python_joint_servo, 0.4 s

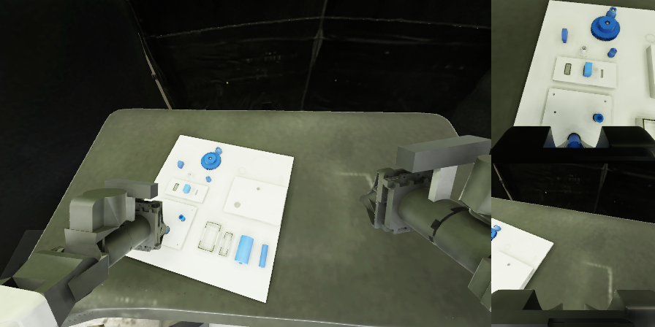R joints -3 68 53 -24 -10 -8, 332 -248 159, 78 12 -62, 16 -99 1, 30. L joints -8 79 41 -15 0 0, 306 209 41, 59 -8 -80, -13 -99 0, 13. Camera 189 -28 543, 51 5 -86, 1 -100 -5
right.servo_j([-0.060, 1.178, 0.917, -0.420, -0.168, -0.143])
right.gripper.move(0.030)
left.servo_j([-0.138, 1.373, 0.711, -0.268, -0.004, -0.005])
left.gripper.move(0.013)

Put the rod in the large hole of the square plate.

left.servo_j([-0.138, 1.376, 0.721, -0.281, -0.004, -0.005])
left.gripper.move(0.032)
